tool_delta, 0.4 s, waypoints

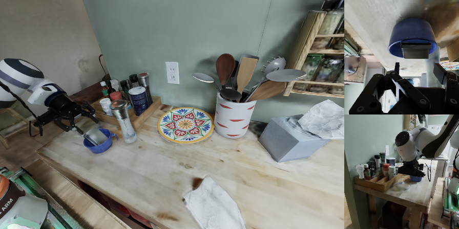R -371 351 433, 69 63 -34, 44 0 90, 68. Camera 448, -5 59 81, 100 8 0

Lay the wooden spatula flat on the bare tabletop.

R392508425500550498499
